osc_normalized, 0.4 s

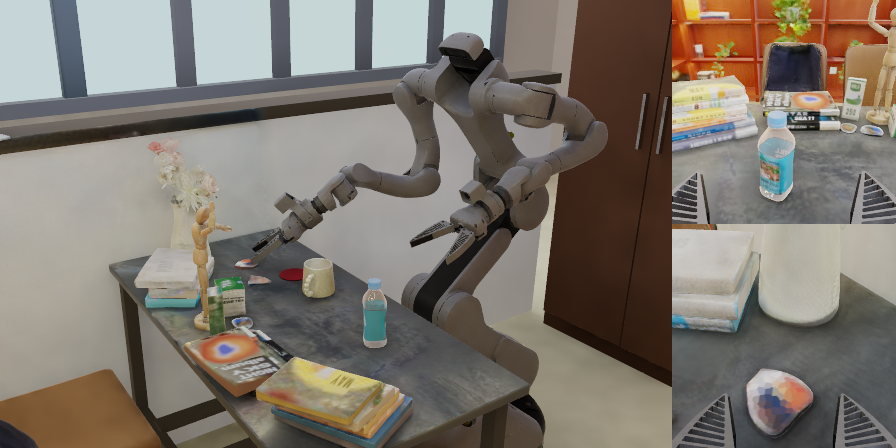R 534 -316 36, 68 -39 -62, -50 -86 0, 85. L 340 268 199, 93 1 -37, 2 -100 0, 119. Camera 1450 1490 868, -52 -78 -34, -83 56 0

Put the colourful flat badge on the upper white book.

[0.003, -0.006, -0.001, -0.004, 0.000, 0.002, -0.43, 0.000, 0.000, 0.000, 0.000, 0.000, 0.000, -0.98]
